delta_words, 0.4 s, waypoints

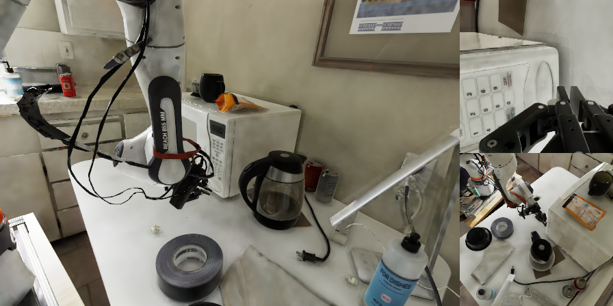R -49 445 696, 64 59 50, -46 81 -37, 11. Camera 483, 3 39 92, 100 -7 0

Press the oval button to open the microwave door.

R right 15 down 5 away 8 tipaway 0 close 1
